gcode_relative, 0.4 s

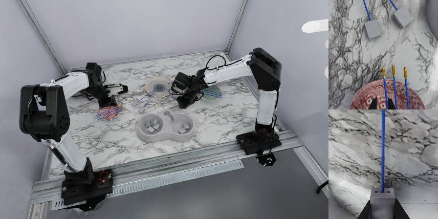R 274 -105 28, 25 14 -96, 41 -91 -3, 23. L 330 243 93, 14 -38 -92, -99 -13 -10, 12. Camera -263 151 768, 58 -16 -80, -27 -96 0

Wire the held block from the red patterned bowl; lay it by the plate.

T1 G91 G1 X0.0 Y0.4 Z-8.7 A-0.8 B0.7 C0.3 S9.1
T2 G91 G1 X0.5 Y5.1 Z-9.1 A0.3 B2.0 C1.8 S11.7
